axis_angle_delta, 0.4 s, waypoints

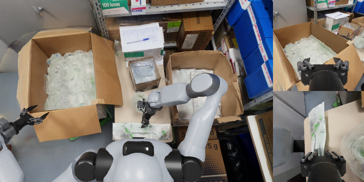R 225 -21 54, -39 27 -88, 92 0 -40, 23. L 289 567 280, 69 -40 -60, -48 -88 4, 90. Camera 48 -5 1307, 33 2 -95, 1 -100 -2

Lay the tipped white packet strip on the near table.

right position: 1.0 -0.2 -2.3; rotation: -0.75 -0.66 -0.10 0.7; gripper: 2.0
